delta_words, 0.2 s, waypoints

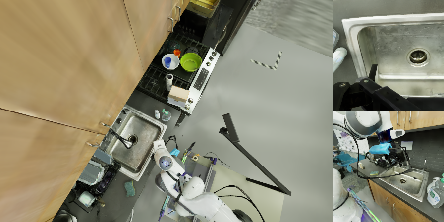R -69 1064 25, -19 95 24, -56 10 -83, 89. Camera 1466, 0 96 27, 100 0 0

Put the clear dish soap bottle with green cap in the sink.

R right 14 up 7 away 50 cw 2 tipleft 1
